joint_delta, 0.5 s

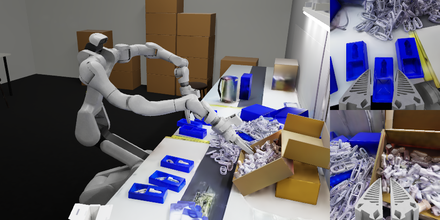R joints -20 -10 -21 -55 27 -51 -7, 709 -177 102, 76 8 -65, 11 -99 0, 27. L joints -20 75 103 -108 -106 60 20, 359 307 58, 25 -11 -96, -40 -92 0, 92. Base. Camera 543 -1634 836, -18 92 -34, 98 19 0

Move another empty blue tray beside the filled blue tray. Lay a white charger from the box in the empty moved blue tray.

R541517473632479591546498 L530481509524532467474491 B500500500
